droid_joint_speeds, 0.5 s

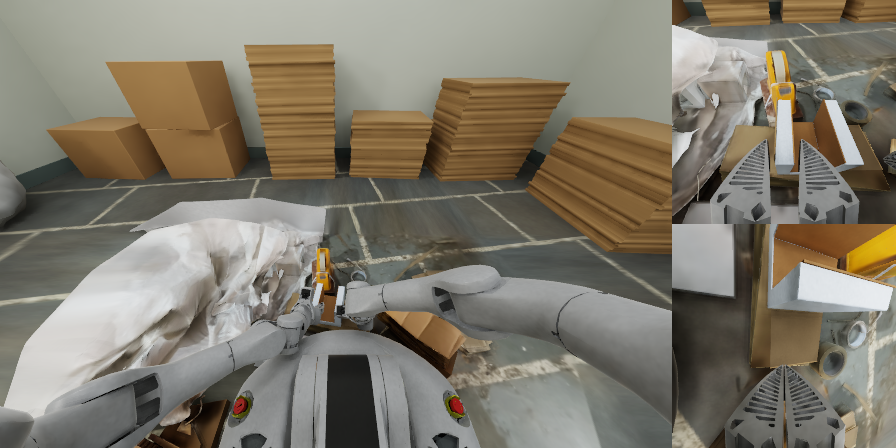R joints 1 -8 -109 -62 36 -59 0, 473 -96 107, 32 -16 -93, 94 -9 34, 0. L joints 37 36 60 -87 -61 13 35, 515 118 157, 66 -11 -74, -16 -99 0, 51. Base. Camera 44 25 976, 78 0 -63, 0 -100 0

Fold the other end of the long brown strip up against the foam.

[0.00, 0.00, 0.00, 0.00, 0.00, 0.00, 0.00, 1.00, -0.06, -0.05, 0.00, 0.06, -0.04, 0.08, 0.01, 0.57, 0.000, 0.000, 0.000]
